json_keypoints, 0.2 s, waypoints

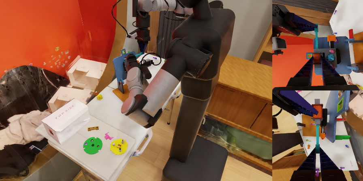R 368 -107 267, -14 33 -93, 92 -31 -24, 14. L 397 -1 265, 62 -75 -21, -21 10 -97, 26. Camera -172 843 942, 38 -62 -68, -85 -53 0
{"right": {"points": [384.2, -146.8, 378.9, 352.4, -102.0, 270.9, 383.2, -112.4, 262.7]}, "left": {"points": [321.7, 89.7, 290.5, 391.9, 1.8, 242.8, 401.3, -2.9, 287.3]}}

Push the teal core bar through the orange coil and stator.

{"right": {"points": [386.3, -139.3, 378.7, 360.9, -96.3, 269.1, 379.3, -102.5, 264.3]}, "left": {"points": [321.6, 89.5, 290.8, 394.4, 0.2, 255.7, 398.5, -1.8, 275.2]}}
